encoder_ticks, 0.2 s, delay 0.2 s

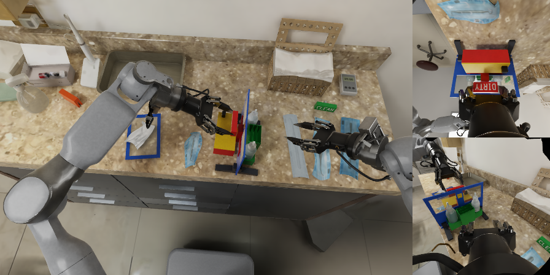R joints -77 -37 43 94 98 -16 -46, 550 -214 128, 47 66 -59, 83 -56 3, 54. L joints -50 -54 66 -68 106 -24 -70, 549 -25 155, -5 -85 -52, 100 -5 0, 72. Camera 176 24 821, 43 3 -90, 8 -100 0
1173,1626,2541,3118,3161,1863,1529,54,1481,1437,2802,1270,3254,1775,1247,72

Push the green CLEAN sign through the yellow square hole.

1216,1671,2496,3195,3245,1819,1775,66,1481,1437,2802,1270,3254,1775,1247,31
